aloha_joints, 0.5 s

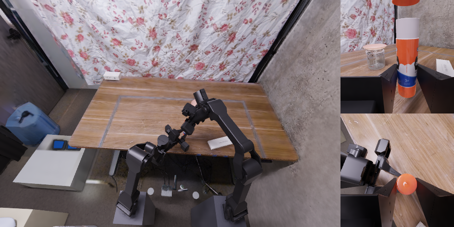R joints 24 109 109 -66 -16 -33, 390 -22 207, 24 42 -87, 87 -50 0, 22. L joints -28 119 37 81 19 0, 392 -23 110, 68 -73 0, -73 -68 0, 23. Camera -61 68 856, 62 1 -79, 4 -100 3
[-0.492, 2.071, 0.652, 1.420, 0.327, -0.004, 0.26, 0.416, 1.911, 1.909, -1.145, -0.287, -0.569, 0.25]

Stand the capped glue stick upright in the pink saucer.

[-0.492, 2.071, 0.652, 1.419, 0.326, -0.004, 0.00, 0.413, 1.896, 1.848, -1.100, -0.290, -0.575, 0.00]
